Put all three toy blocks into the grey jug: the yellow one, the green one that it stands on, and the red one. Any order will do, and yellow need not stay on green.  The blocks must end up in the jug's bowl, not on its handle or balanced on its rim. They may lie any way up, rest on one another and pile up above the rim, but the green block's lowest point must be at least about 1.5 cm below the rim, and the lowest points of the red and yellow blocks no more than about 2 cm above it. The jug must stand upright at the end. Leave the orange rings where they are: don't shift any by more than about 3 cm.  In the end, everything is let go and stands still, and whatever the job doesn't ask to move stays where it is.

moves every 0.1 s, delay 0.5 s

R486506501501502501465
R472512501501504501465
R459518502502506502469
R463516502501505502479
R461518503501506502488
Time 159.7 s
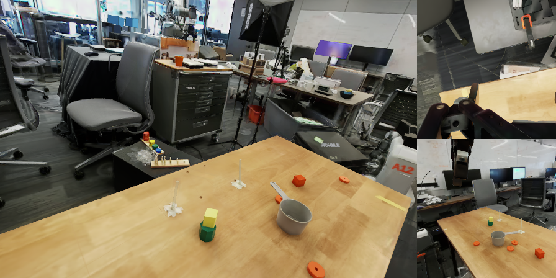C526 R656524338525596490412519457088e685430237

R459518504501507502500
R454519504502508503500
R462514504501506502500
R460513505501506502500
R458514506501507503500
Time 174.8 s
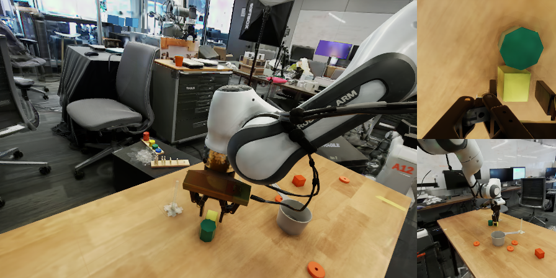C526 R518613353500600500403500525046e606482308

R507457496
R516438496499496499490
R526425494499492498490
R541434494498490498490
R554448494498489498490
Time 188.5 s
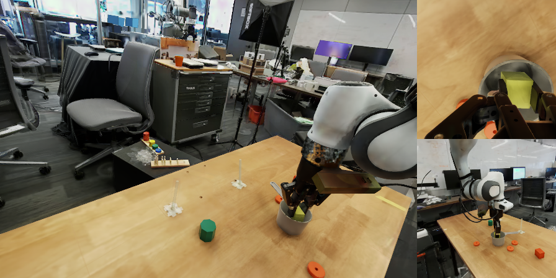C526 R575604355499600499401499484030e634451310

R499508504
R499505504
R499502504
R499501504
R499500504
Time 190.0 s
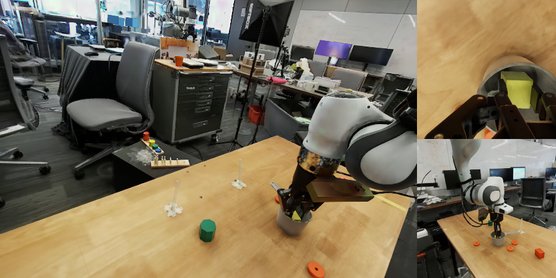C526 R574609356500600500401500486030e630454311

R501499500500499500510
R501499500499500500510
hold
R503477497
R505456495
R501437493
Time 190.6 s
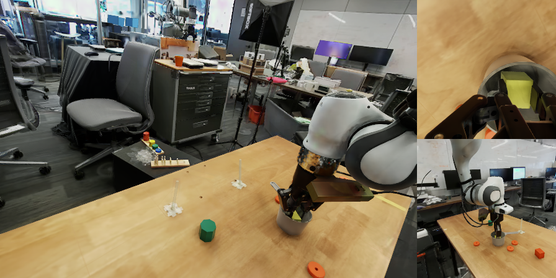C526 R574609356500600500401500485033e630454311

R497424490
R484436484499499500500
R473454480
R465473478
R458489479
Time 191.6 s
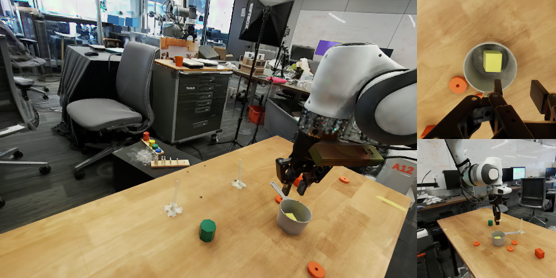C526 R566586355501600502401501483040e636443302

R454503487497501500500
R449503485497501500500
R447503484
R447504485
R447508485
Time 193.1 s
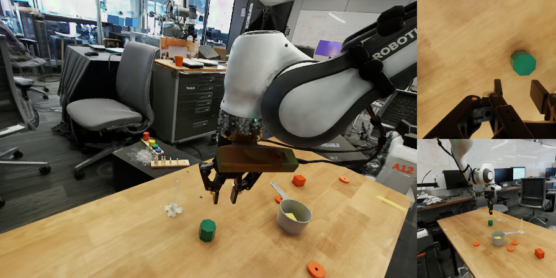C526 R521589343500600501402500483040e615461302

R491510496
R491510496
R492509497
R494506497
R496504498
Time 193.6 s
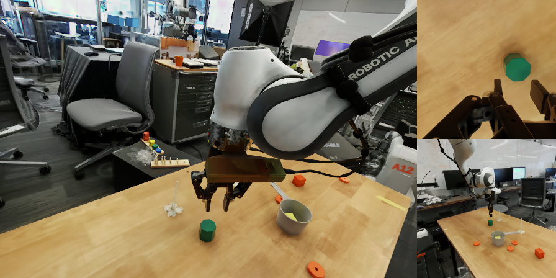C526 R518594343500600500401500483040e612466303

R497502498
R498501498
R498501497
R498501497
R499501497
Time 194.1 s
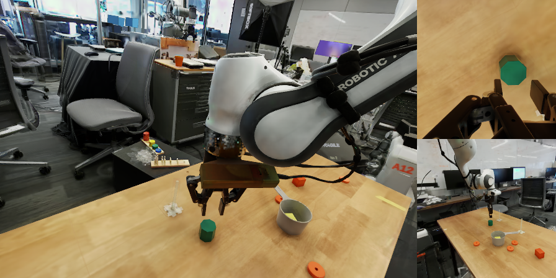C526 R516597342500600500402500483040e610469303

hold
hold
hold
hold
hold
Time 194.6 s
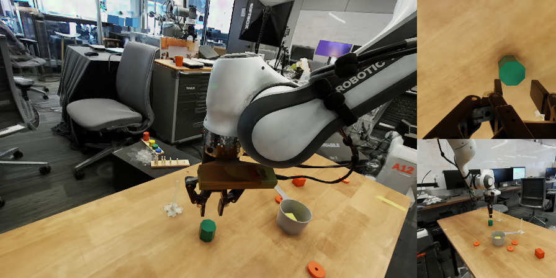C526 R515597342501600500402501483040e609470303

hold
hold
R499510499499498500523
R499518498499497500523
R499524498499496500520
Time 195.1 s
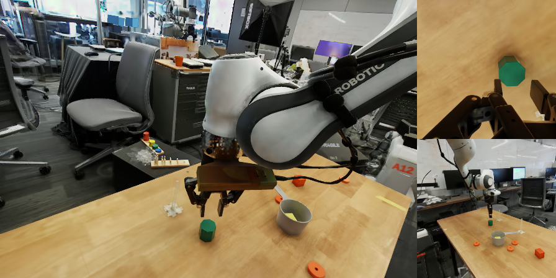C526 R515597342501600501401501483040e609470302

R498520499499496501511
R496518501500496502500
R494515502501495502500
R494513502501495502500
R494513502501495502500
R494512503501495503500
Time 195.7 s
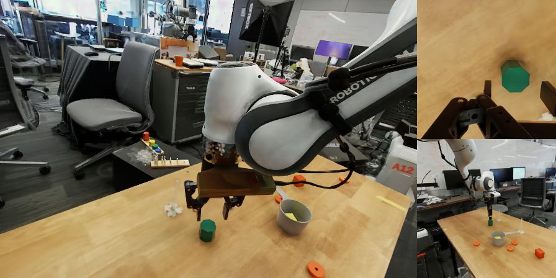C526 R516601341503600499402502482062e608472303

R494512503501495503500
R494512503502496503500
R495510503502496502500
R495507503502496502500
R495504504502496502500
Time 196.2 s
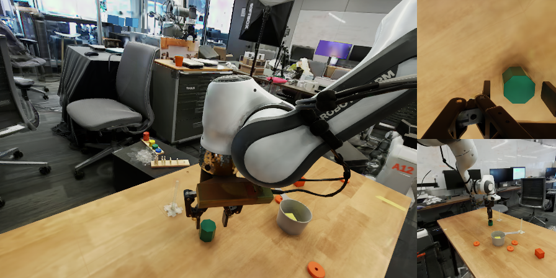C526 R517607340503600498402503481063e607476304

R495502504502496502500
R496501504502496502500
R496501504502497502500
R497501503502497502500
R499501502
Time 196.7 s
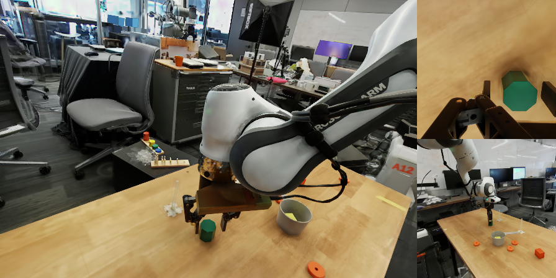C526 R516610340503600498402502479063e606478304

hold
hold
hold
R502499499
R502499499
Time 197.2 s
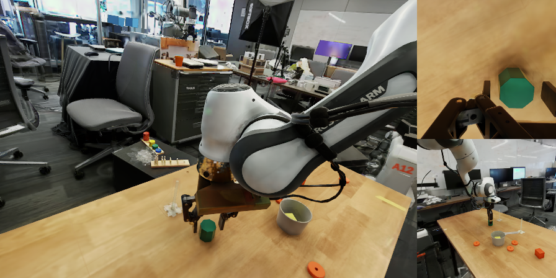C526 R515610341501600499403501477063e606478304

R502499499
R502499499
R502499499
hold
R501498500
R501498500
R501498500
R501498500500501500460
R501498500500501500460
R501498499500501500460
R500498499500501499460
R500499499499501500460
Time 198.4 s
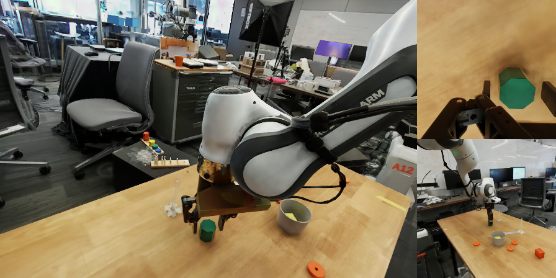C526 R515611341500600500403500476063e606478304

R500499499499501500463
R500499499499501499463
R500499499499501499463
hold
hold
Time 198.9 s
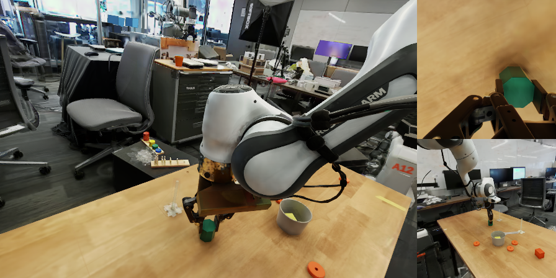C526 R515610341500600500403500476037e606478304

R503477498
R506455496
R515438499500503500490
R526429499499505500490
R540444502498506500490
R550462506498507500490
R553479507498506500490
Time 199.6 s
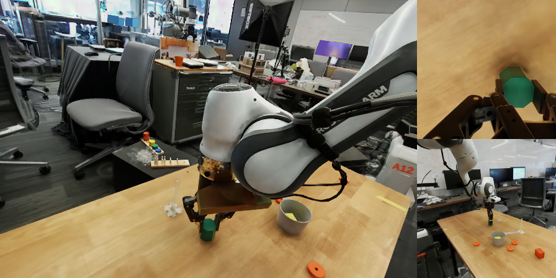C526 R515608341501600500403501476037e607476304

R554492508498506501490
R550498509498506502490
R546500510499505502490
R546500510499505503490
R545499510499504503490
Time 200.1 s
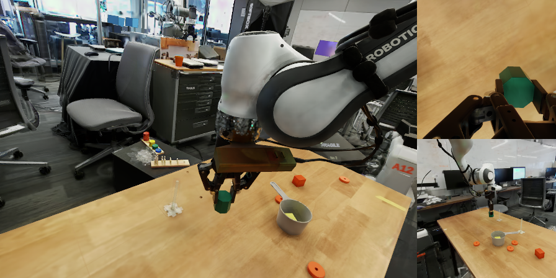C526 R524588345502600501402502482037e615461301

R545498509499504503490
R532497506500502503490
R532497506500502504490
R533498507500502504490
R537498509500502504490
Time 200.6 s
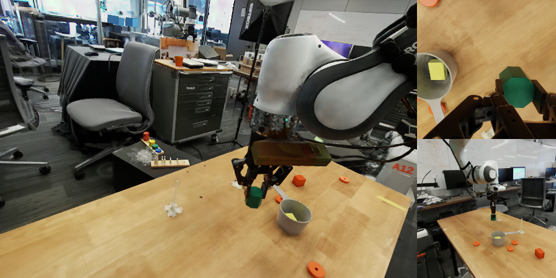C526 R543587350504600500400504491037e624452302

R530498508500501503490
R526497508500501503490
R521497506500500503490
R517498505500500504490
R515498505500500504490
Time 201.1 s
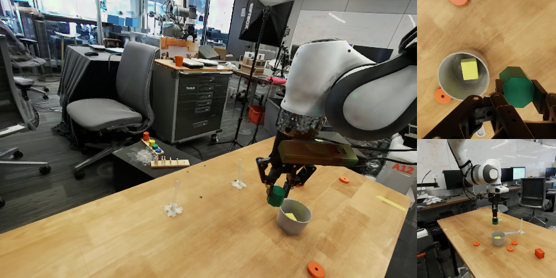C526 R557587353504600500400504498037e630447301

R512498505500499504490
R509498505500499503490
R507498505500499503490
R505498505501499503490
R505499505501498504490
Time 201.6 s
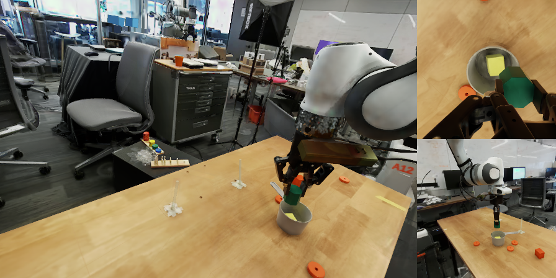C526 R569587356504600499400504502037e635444301

R505499506501498504490
R503499505500498504490
R500498505500498503490
R497498504500498503490
R495498503500498503490
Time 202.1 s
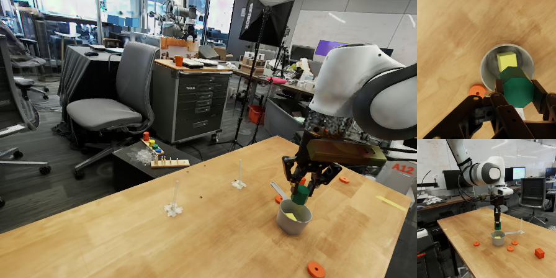C526 R573587357504600499400504504037e637442301

R495499503500497503490
R495499503500497503490
R496499503501498503490
R497499502
R498500500
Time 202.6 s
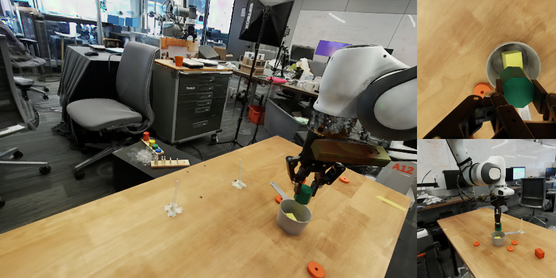C526 R576587357503600499400503505037e638442301

R499500498
R499500498
hold
hold
hold
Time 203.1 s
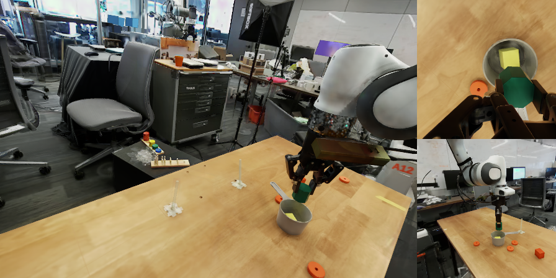C526 R575587359501600500400501503037e638442301

hold
R500512499
R499522498
R499529497
R498527499
R497527500
R497524502
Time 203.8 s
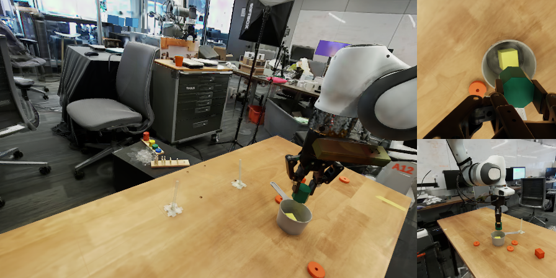C526 R574587358500600500400500502037e638442301

R496522503
R496520503
R496519504
R496518505
R496518505
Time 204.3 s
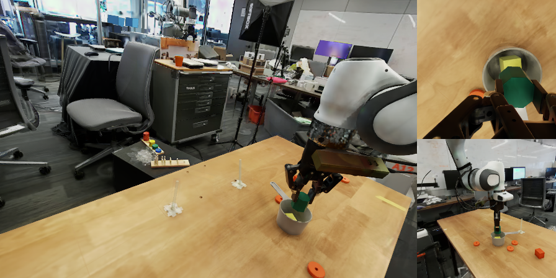C526 R575593356500600499400500502037e636444303

R496518505
R496516506
R496513507
R496511507
R495509508
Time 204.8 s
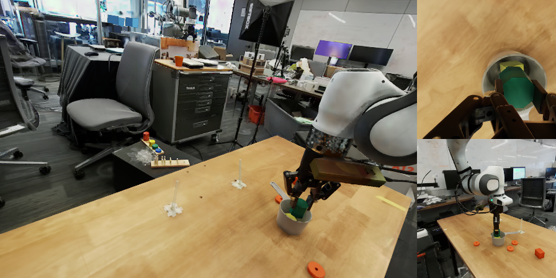C526 R575597355499600499400499502037e635446305

R496508508
R496508507
R497507504
R499504502
hold
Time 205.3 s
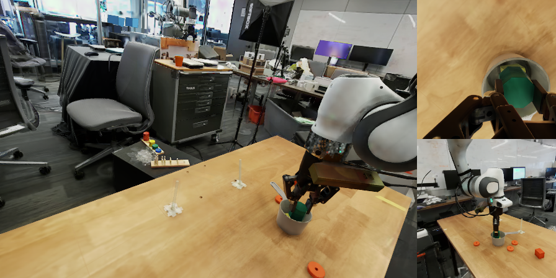C526 R575600355499600498400499502037e634448306

hold
R502497500
R502497499
R501498499
R501498499
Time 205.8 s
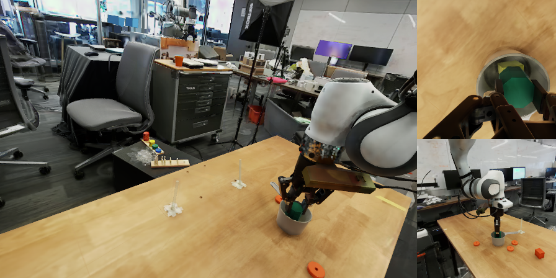C526 R574602356500600500400500503037e631450307

R501498499
R501498499
R501498498
R501498498
R501497499499500500514
R501497498499500500510
R502498498499500500510
R502498498
R504476495
R506454492499501500500
R506450478499504500500
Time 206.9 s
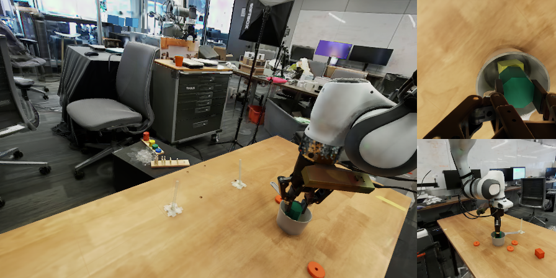C526 R574602357500600500400500503040e631450307

R506454465500507501500
R506465454499509501500
R505481447499510501500
R503491444499510501500
R500497444499510501500
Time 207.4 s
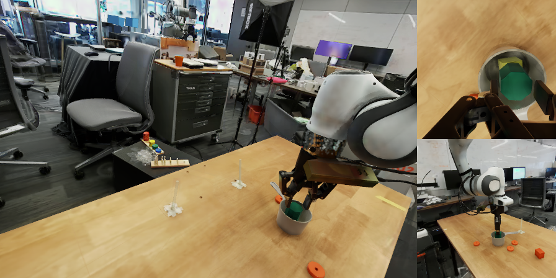C526 R574597357501600500400501503048e633447304

R498503446499510502500
R496507449500511503500
R496509453500510503500
R496507466500508503500
R496511476500507503500
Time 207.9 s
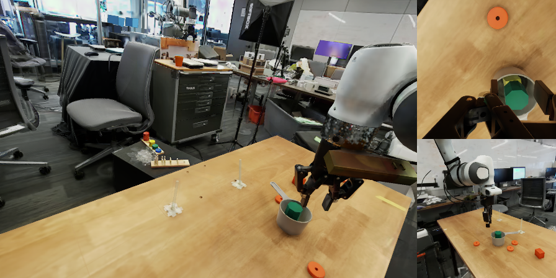C526 R576586342503600500401503512048e640437293

R495514485501507503500
R495517488501506503500
R495519490501505503500
R495519493501504502500
R495518496501504502500
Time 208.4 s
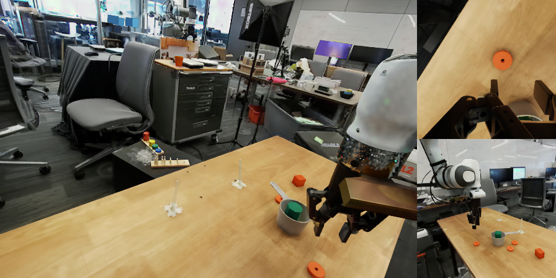C526 R577588325503600499402504521048e639435288

R494517498501503502500
R494516498501503502500
R494516498501503502500
R495516498501502502500
R495513500
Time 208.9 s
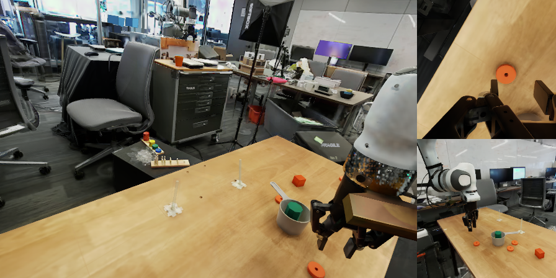C526 R577592320503600499404503527048e638436287

R495510501
R495508502
R494507503
R494506503
R494506503
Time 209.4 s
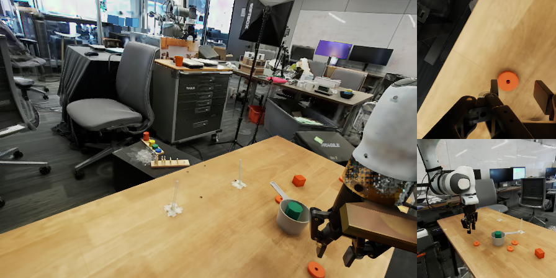C526 R577595318502600499404503529048e635437288

R495506502
R497505501
R498503501
R498501502
R498500502
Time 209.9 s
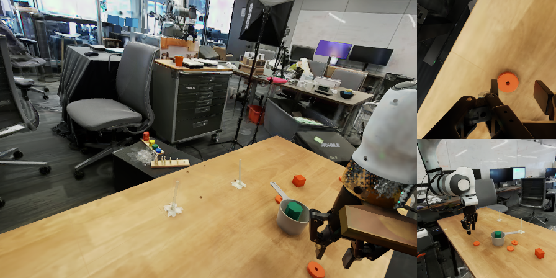C526 R577596318502600499404502530048e634438289

R498499502
hold
hold
hold
hold
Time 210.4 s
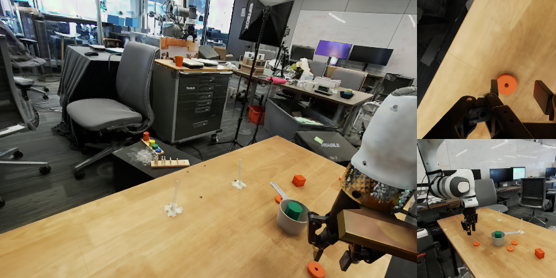C526 R576598318501600500405501530048e633439289

hold
R503480508500497499509
R505459516500494499509
R510457529500491499507
R515460539499490500500
R520470543499489500500
R517483529498492500500
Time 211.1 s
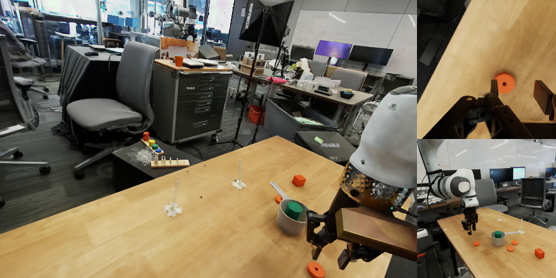C526 R575598318500600500405500530048e633439289

R515491528497492500500
R513495529497491500500
R513496536497490501500
R510498529497493501500
R510500532497493501500
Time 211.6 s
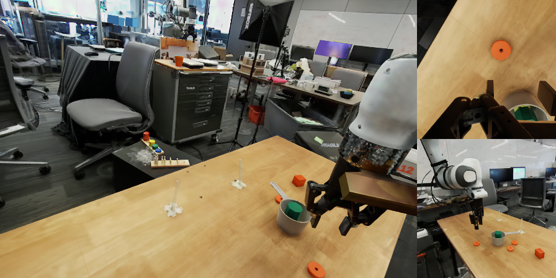C526 R578587331501600502402501521056e640435288

R510501534497492500500
R511501539497490500500
R509501531497492500500
R510501533497492501500
R510501535496492501500
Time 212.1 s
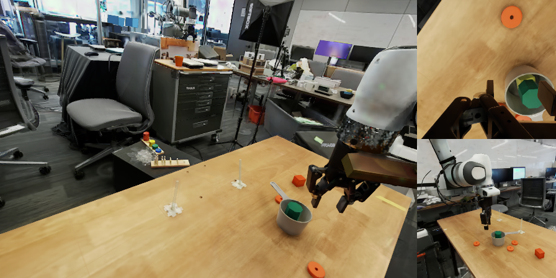C526 R583585344501600503401501512056e643435292

R511501540496491501500
R508501532497493501500
R508501533497492501500
R508501534497491501500
R510501539497490501500
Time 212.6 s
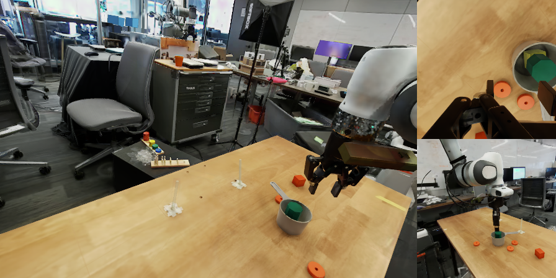C526 R587585358501600503400501503056e643437297

R508501532497493501500
R508501534497492501500
R508501536496491501500
R509501541496490501500
R507501533497492502500
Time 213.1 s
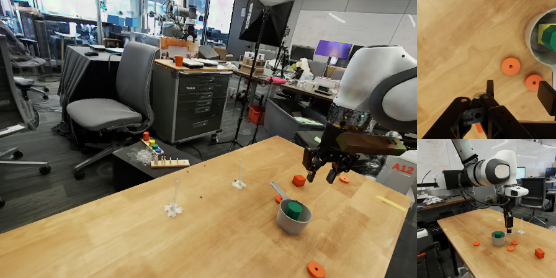C526 R592585371502600503400502493056e644440303

R507505534497492502500
R507509535497491502500
R506510537497491502500
R504509531497492502500
R502514524497493502500
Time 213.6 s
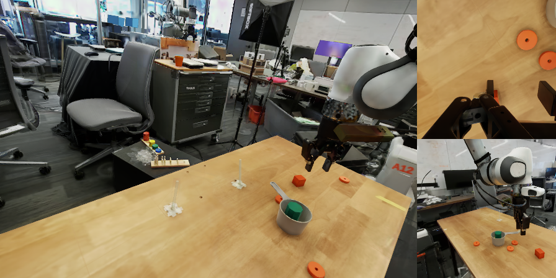C526 R596585386503600502401503484056e645444309

R500517516497493502500
R499519512497494502500
R498517509497494502500
R498514509498495502500
R498511508498495502500
